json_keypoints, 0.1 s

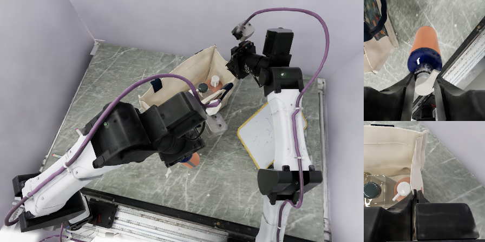R 579 -88 244, 55 68 -49, 78 -63 0, 5. L 235 5 308, 24 -39 -89, -81 -58 4, 28. Camera 127 -34 811, 35 10 -93, 22 -98 -2
{"right": {"points": [513.3, -169.5, 302.9, 569.2, -80.5, 243.7, 588.4, -96.0, 243.7]}, "left": {"points": [206.6, 51.4, 415.0, 216.0, -8.9, 308.9, 254.6, 19.0, 307.2]}}

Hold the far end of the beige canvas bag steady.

{"right": {"points": [513.3, -169.6, 302.9, 571.2, -82.1, 243.8, 586.7, -94.7, 243.7]}, "left": {"points": [220.0, 11.5, 347.8, 238.2, -27.8, 235.5, 254.2, -15.8, 235.6]}}
